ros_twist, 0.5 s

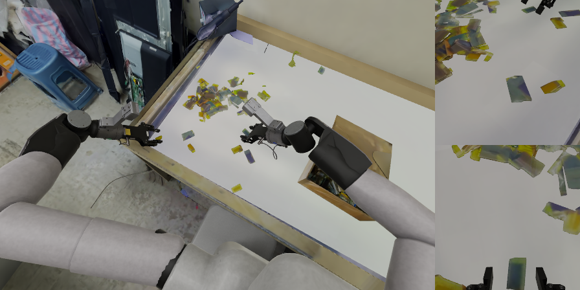R 454 212 21, 15 56 -82, 97 -25 0, 47. L 267 514 23, 50 -52 -69, -73 -69 0, 42. Camera 108 162 747, 31 17 -94, 49 -87 1

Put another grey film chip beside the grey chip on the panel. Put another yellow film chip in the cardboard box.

right_twist: {linear: {x: 0.001, y: 0.005, z: -0.017}, angular: {x: 0.00, y: 0.00, z: 0.00}}
right_gripper: {position: 0.048}
left_twist: {linear: {x: 0.004, y: -0.004, z: -0.018}, angular: {x: 0.00, y: 0.00, z: 0.00}}
left_gripper: {position: 0.043}
